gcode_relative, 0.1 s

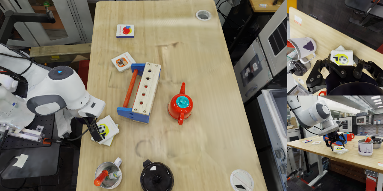R 411 -149 29, 13 -27 -95, -37 88 -30, 89. Camera 588 -392 848, 3 45 -89, 100 -6 1

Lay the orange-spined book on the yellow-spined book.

G91 G1 X4.8 Y15.2 Z12.5 A0.5 B0.3 C0.1 S88.6
